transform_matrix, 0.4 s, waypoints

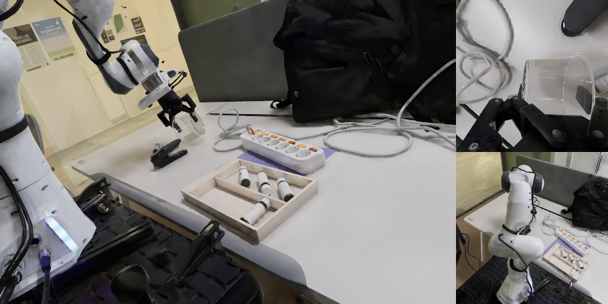R 561 316 70, 19 -25 -95, -55 78 -31, 78. Camera -19 -620 373, 56 73 -38, 68 -67 -29
matrix: -0.816 -0.546 0.191 0.561 -0.578 0.778 -0.245 0.316 -0.015 -0.311 -0.950 0.070; gripper: 0.078

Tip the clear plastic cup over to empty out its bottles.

matrix: -0.805 -0.590 0.060 0.563 -0.593 0.802 -0.074 0.292 -0.005 -0.095 -0.995 0.067; gripper: 0.077
